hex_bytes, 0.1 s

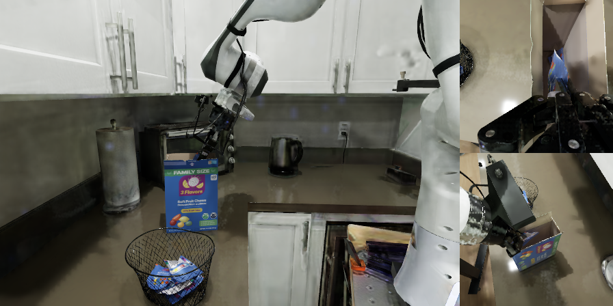R -89 205 797, -48 87 -9, -13 4 99, 4. Camera 447, 0 23 97, 100 0 0

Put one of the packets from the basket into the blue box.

8008008008007F4800CCE
